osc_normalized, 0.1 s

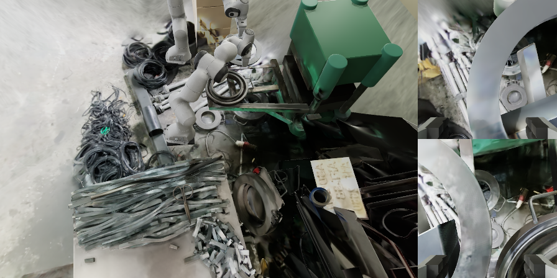R 467 112 226, -4 6 -100, -6 -100 -6, 69. L 470 409 237, -4 3 -100, 2 -100 -3, 69. Camera 105 -1332 1781, 3 45 -89, 100 -7 0

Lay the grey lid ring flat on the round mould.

[0.004, 0.017, -0.004, 0.000, 0.000, 0.000, -0.80, 0.007, 0.001, -0.004, 0.003, 0.001, 0.003, -0.80]
